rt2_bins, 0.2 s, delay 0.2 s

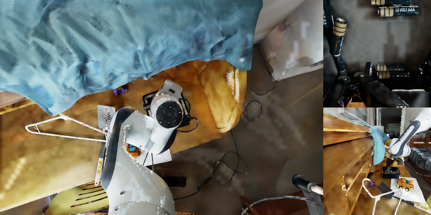R 658 -113 23, 26 9 -96, -31 95 0, 68. Camera 544 -123 773, 10 0 -99, 0 -100 0

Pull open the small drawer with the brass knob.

0 128 128 127 128 128 128 165
